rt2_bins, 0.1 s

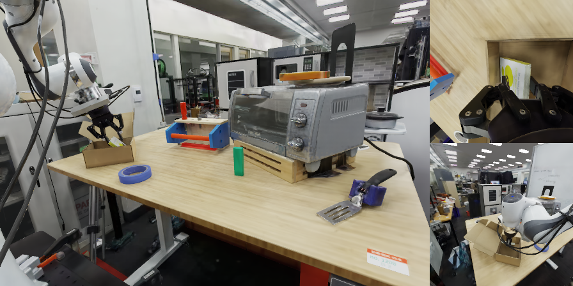R 524 388 77, 20 -20 -96, -68 68 -28, 44. Camera -18 -437 299, 81 51 -28, 51 -85 -7

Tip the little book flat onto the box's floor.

0 126 129 124 132 132 128 95
